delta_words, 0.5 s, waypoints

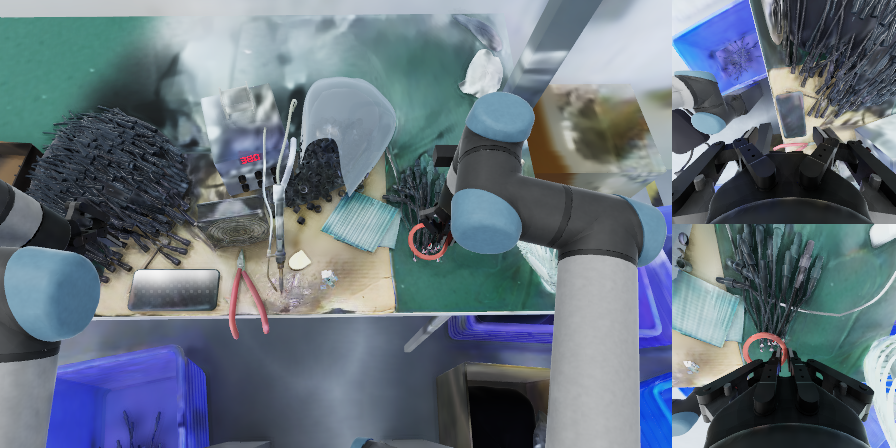R 203 686 296, 0 99 -13, 100 0 -2, 9. L -353 592 197, 17 98 -4, 16 1 99, 85. Camera 748, 0 91 42, 100 0 0

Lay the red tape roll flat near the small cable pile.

R right 4 down 37 near 73 ccw 1 close 9 L right 0 tipaway 0 open 1
